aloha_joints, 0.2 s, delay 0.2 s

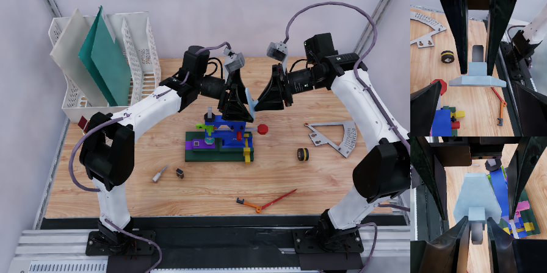R joints 11 93 93 -60 -64 -35, 304 -97 284, 4 92 -39, 92 -18 -35, 18. L joints -33 106 87 -2 69 -1, 301 -75 266, -22 -97 -13, -92 16 36, 82. Camera -200 51 920, 53 0 -85, -1 -100 -1
[-0.572, 1.846, 1.513, -0.028, 1.202, -0.016, 0.98, 0.196, 1.621, 1.622, -1.043, -1.114, -0.610, 0.21]

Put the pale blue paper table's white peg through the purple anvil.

[-0.572, 1.846, 1.513, -0.029, 1.203, -0.016, 0.48, 0.196, 1.620, 1.619, -1.042, -1.112, -0.610, 0.00]
